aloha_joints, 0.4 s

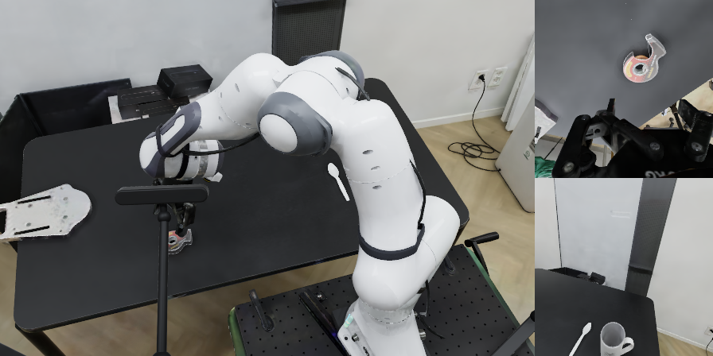R joints 31 31 8 -119 39 146 -116, 419 416 100, -22 37 -90, -87 -49 1, 88. Camera -356 381 1183, 60 -19 -77, -30 -95 0
[0.542, 0.538, 0.132, -2.070, 0.689, 2.543, -2.022, 1.00]

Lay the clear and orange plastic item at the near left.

done
